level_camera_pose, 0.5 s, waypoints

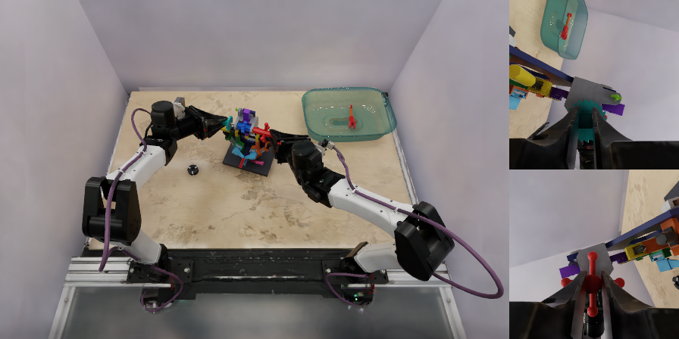R 62 713 517, -23 27 94, -9 95 -29, 18. L -99 714 571, 74 25 62, 9 -95 29, 14. Camera 954, 0 87 48, 100 0 0
R515678379477527594491595471018 L475679393574525562509405529014

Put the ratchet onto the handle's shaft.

R515678379477526594491595471000 L477679392574525562508405529000
